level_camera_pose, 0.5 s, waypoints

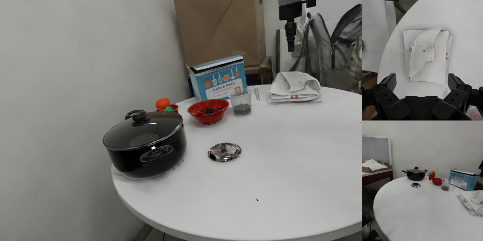R 396 172 902, 0 100 -1, -41 -1 -91, 85. Camera 365, -9 38 92, 98 22 0
R599543475500600499459499409085

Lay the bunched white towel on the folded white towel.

R599541476500600500459500409085
